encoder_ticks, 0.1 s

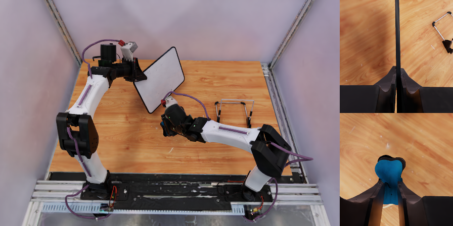R joints 56 96 63 -10 12 18, 266 42 101, 57 47 -68, 56 -82 -11, 19. L joints -6 102 91 -26 40 -3, 455 149 232, 54 -70 -47, -55 -71 43, 5. Camera -169 29 956, 51 0 -86, 1 -100 0
2683,3137,2761,1933,2185,2258,19,1982,3206,3083,1751,2503,2017,5

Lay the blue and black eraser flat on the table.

2727,3158,2819,1727,2230,2377,0,1982,3208,3088,1752,2506,2019,0
